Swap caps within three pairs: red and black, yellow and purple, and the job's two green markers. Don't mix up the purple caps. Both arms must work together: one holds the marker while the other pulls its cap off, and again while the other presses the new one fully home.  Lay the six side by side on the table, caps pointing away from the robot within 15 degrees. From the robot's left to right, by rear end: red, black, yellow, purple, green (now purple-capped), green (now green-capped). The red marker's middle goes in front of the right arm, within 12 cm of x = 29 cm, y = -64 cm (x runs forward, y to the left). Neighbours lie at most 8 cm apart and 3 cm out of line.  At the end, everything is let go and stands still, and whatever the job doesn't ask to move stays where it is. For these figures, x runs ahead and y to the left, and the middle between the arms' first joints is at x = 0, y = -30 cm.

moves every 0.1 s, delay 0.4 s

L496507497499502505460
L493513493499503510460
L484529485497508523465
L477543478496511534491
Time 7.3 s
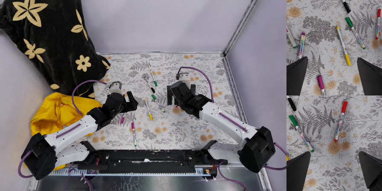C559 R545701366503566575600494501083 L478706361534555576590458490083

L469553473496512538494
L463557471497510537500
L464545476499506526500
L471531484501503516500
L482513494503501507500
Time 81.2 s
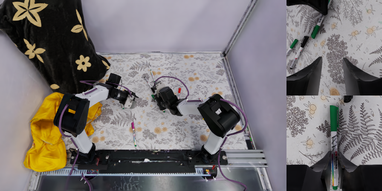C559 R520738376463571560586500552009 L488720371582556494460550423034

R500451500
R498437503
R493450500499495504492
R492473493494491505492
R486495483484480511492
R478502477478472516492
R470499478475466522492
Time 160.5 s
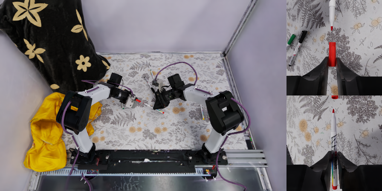C559 R511724362421561502540549577010 L487723374579561496458550424011

R591510518512554475492 L480533487461499523490
R596511520512557474492 L478536475470500519490
R600513520511559473492 L482532474480500513490
R591517517509554476492 L485524478489501509490
R582519515508548479492 L489519486495501506490
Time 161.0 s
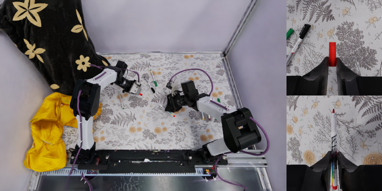C559 R532724361436570532569535563010 L489725385572567481454525415011

R556523512506534485492 L490518487496501506490
R535525511505522490492 L490517487496501506490
R518522511504513494492 L491515489496500505490
R510519511503509497492 L492512490497500505490
R507509511504507498492 L492512490497500505490
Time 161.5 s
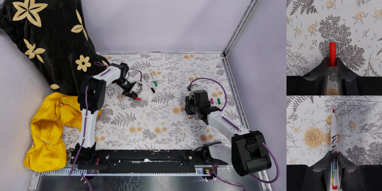C559 R563730363485576564599507516010 L487733382566568469453505412011

R506503510504506498492 L492512490497501505490
R506500508503506498492 L493510492498501504490
R506501506502506498492 L496506496499500503490
R507503504501506498492 L497503496
R506503503500506498492 L499501499
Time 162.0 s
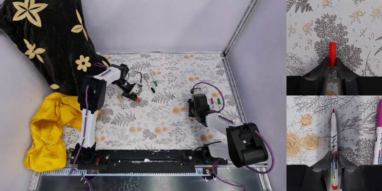C559 R568737364496575566600501505010 L486735381565569468453503412011

R506504502500505498492
R504503501499503498492 L502498501
L502498501
L502498501
R498498501 L501498501
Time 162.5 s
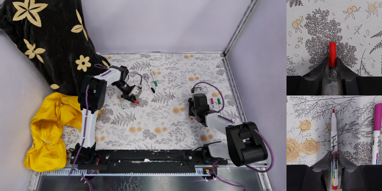C559 R569737366498573568600501502010 L484738379562571466453499412011

R498498501 L501498501
R498498501 L501498501
R498498501
R499498501
R498498501
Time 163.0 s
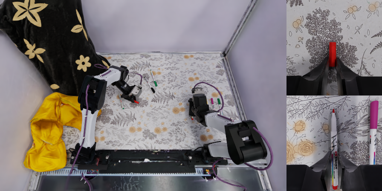C559 R570738366501574567600499499010 L484738379562571466453500412011

R499498501
R499499501
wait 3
R500500499500500501520 L501498501500500499518
R500500500500500501520 L501498501500500499518
R499500500500500501518 L500499500500500499516
L501498500
hold
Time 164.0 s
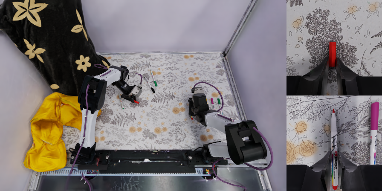C559 R570737366501574568600499500010 L484738379562571466453500412011

L501498500
hold
R501485500 L501484500
R501470500 L501469500
R501456500 L501455500
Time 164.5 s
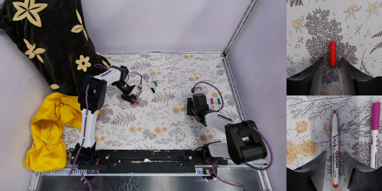C559 R570737366500574567600500500029 L484738379562571466453500412028

R501452499 L500445498
R502473493497500499500 L502454497500494500505
R504495488494500498500 L504468498499487500505
R504509487493500498500 L510482501498471499500
R504510490494501498500 L515493507497457499500
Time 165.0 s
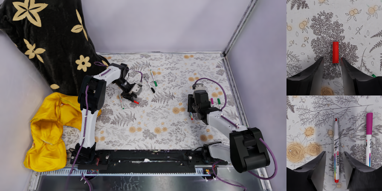C559 R569727368499571571600501500028 L485732381562571467453500412028

R503506494497500499500 L521496514498446498500
R503505496 L527491526502440498500
R502504497 L527489536505435498500
R501503498 L524489540506432498500
R501503498 L520489541507429497500
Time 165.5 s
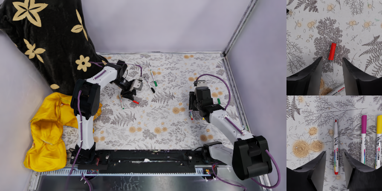C559 R569721367500572569600500500028 L486724378568571481477496403032

R501503498 L516488541507427497500
R501503498 L513487539508426497500
R500503498 L509485538508425497500
R500502499 L507485537509425497500
L507486539509425497500
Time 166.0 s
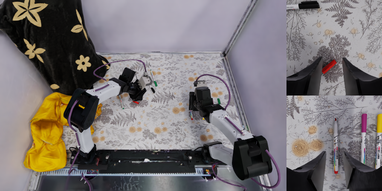C559 R569722367500573568600500500028 L495725381561575525543495410032

L503493535507424499500
L498499528505424501500
L498509525504429503500
L499518522504435505500
L493527515504453507500
